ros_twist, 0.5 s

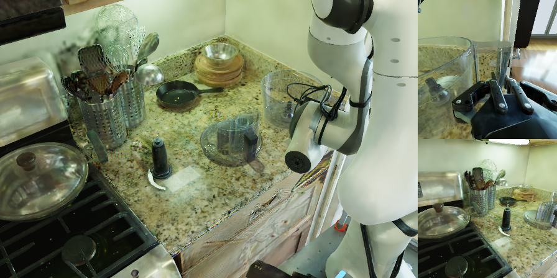R 361 -342 69, 34 -91 -23, -94 -33 -7, 20. Camera -137 531 797, 60 -45 -66, -60 -80 0

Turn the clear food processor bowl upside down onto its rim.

twist: {linear: {x: 0.001, y: 0.000, z: 0.000}, angular: {x: -0.01, y: 0.01, z: 0.00}}
gripper: {position: 0.000}
